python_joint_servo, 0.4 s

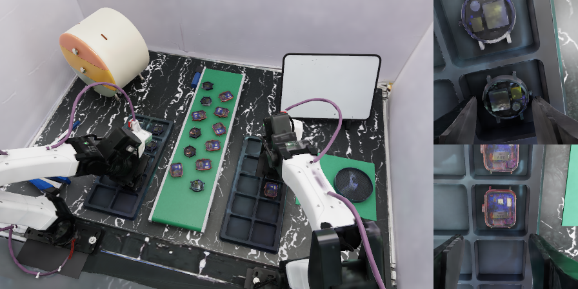R joints 23 74 51 -41 11 21, 264 -217 99, 49 -1 -87, 0 -100 1, 53. L joints -37 67 31 -28 -11 -21, 193 182 28, 47 -10 -87, -22 -98 -1, 45. Camera -192 -159 888, 54 13 -83, 23 -97 0
right.servo_j([0.397, 1.293, 0.886, -0.707, 0.185, 0.361])
right.gripper.move(0.053)
left.servo_j([-0.646, 1.169, 0.548, -0.495, -0.199, -0.374])
left.gripper.move(0.045)

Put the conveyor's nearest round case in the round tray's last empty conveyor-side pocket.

right.gripper.move(0.054)
left.servo_j([-0.781, 1.267, 0.920, -0.692, -0.062, -0.107])
left.gripper.move(0.049)
